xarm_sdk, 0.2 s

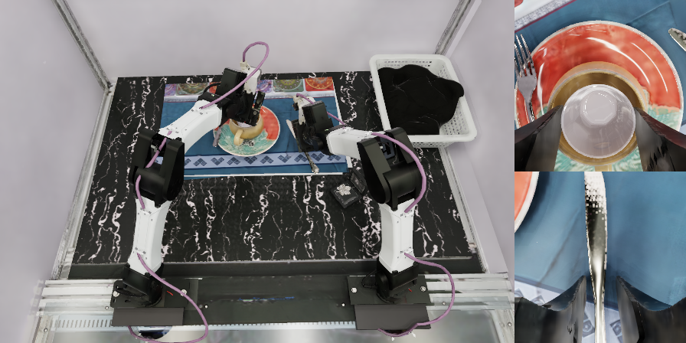R 462 -125 21, 64 22 -74, 33 -94 1, 26. L 523 55 99, 65 -31 -70, -43 -90 0, 63. Camera -196 4 982, 50 2 -87, -1 -100 -3
right.set_servo_cartesian([462.0, -124.6, 21.2, 179.6, -42.5, 19.6])
right.set_gripper_position(263)
left.set_servo_cartesian([523.4, 54.8, 99.0, 179.9, -45.7, -25.3])
left.set_gripper_position(636)

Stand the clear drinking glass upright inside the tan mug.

right.set_servo_cartesian([454.2, -126.3, 15.4, 179.7, -40.8, 19.6])
right.set_gripper_position(261)
left.set_servo_cartesian([524.2, 55.0, 98.5, 179.6, -46.3, -25.6])
left.set_gripper_position(526)
